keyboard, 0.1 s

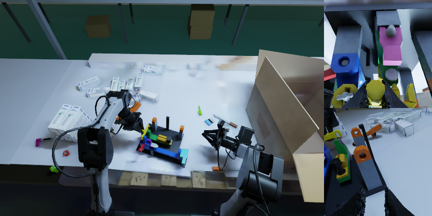R 216 745 427, -83 18 53, 56 25 79, 22. L -112 746 447, 48 87 -13, 36 -6 93, 14. Camera 872, -1 78 62, 100 1 0

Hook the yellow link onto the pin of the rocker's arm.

R> x1 L> x14
